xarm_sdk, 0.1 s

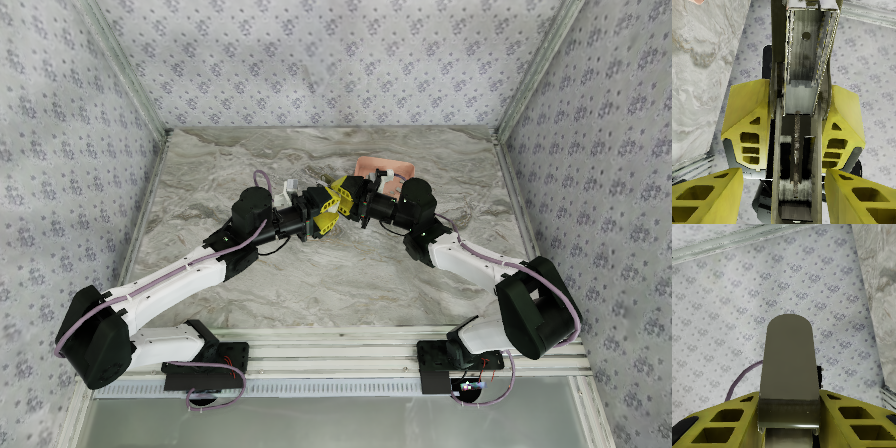R 299 -9 279, 40 92 -1, -21 8 -97, 27. L 255 -6 284, 43 -89 -16, 26 -5 96, 43. Camera -172 -6 948, 50 0 -86, -1 -100 0
right.set_servo_cartesian([299.4, -9.4, 278.9, -90.7, 13.0, -23.8])
right.set_gripper_position(246)
left.set_servo_cartesian([255.1, -6.3, 284.5, 99.5, 11.9, 27.6])
left.set_gripper_position(395)

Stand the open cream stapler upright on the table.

right.set_servo_cartesian([299.4, -7.9, 277.4, -90.7, 12.9, -22.8])
right.set_gripper_position(0)
left.set_servo_cartesian([253.1, -6.0, 290.0, 98.1, 11.4, 26.3])
left.set_gripper_position(404)
